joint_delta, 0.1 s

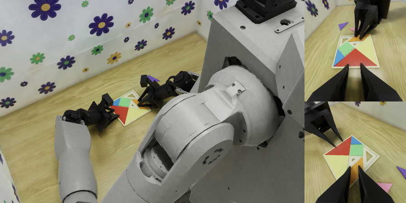R joints 9 -8 25 101 13 -35 35, 453 75 19, 42 68 -60, 80 -59 -10, 19. L joints -2 40 -19 -91 4 -3 63, 460 191 17, 11 -82 -56, -99 -7 -8, 30. Camera -206 431 1068, 50 -31 -81, -53 -85 0

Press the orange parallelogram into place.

R498503501495502499500501 L498501500499500505499501
